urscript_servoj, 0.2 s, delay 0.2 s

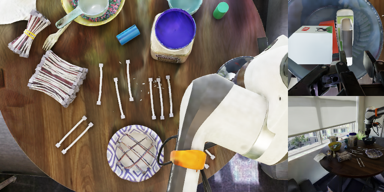R joints -18 32 -5 -69 2 103 -25, 673 -265 104, 1 -1 -100, -6 100 -1, 31. Camera 614 -64 852, 5 3 -100, 0 -100 -3
servoj([-0.3134, 0.5656, -0.0848, -1.2083, 0.0322, 1.7939, -0.4381])
rq_move(167)

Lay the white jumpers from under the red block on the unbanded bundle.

servoj([-0.3080, 0.3181, -0.0605, -1.5369, 0.0024, 1.8539, -0.6679])
rq_move(99)
